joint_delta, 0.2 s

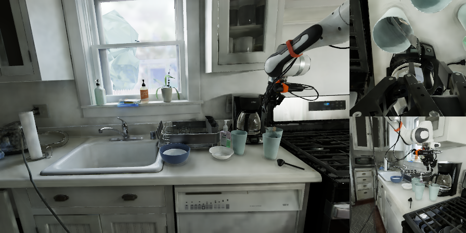R joints -15 13 -8 -107 3 137 1, 636 -263 247, 28 -11 -95, 42 90 2, 39. Camera 45 663 452, 85 -47 -22, -49 -87 -4

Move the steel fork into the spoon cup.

R509525491486483541554499
